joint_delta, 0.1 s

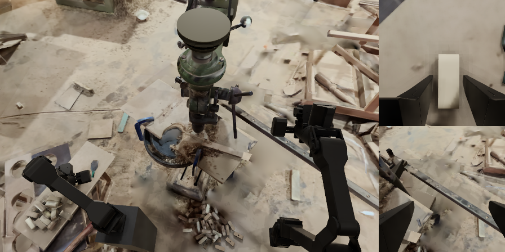R joints -1 70 72 -45 -1 -1, 350 -313 275, 74 0 -67, 1 -100 0, 86. L joints 63 149 62 14 14 40, 214 633 -209, 35 14 -93, 36 -93 0, 35. Camera -109 27 979, 51 3 -86, 8 -100 1

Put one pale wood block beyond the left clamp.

L500506500505501503501
